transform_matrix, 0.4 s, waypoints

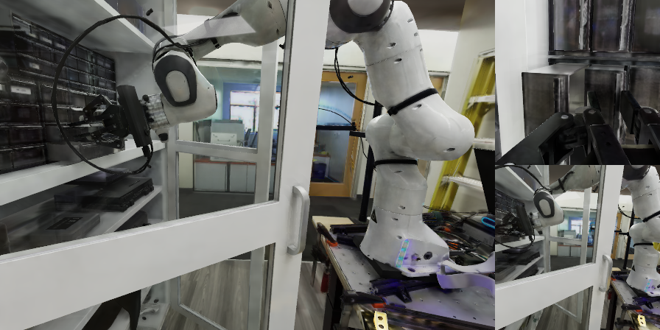R 819 51 82, 93 22 -28, 28 3 96, 26. Camera 375 579 126, 4 -98 -20, -100 -6 5
matrix: -0.222 0.277 0.935 0.819 0.974 0.027 0.223 0.051 0.037 0.960 -0.276 0.082; gripper: 0.026

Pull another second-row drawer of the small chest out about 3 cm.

matrix: -0.222 0.267 0.938 0.824 0.974 0.022 0.224 0.053 0.039 0.964 -0.265 0.087; gripper: 0.032
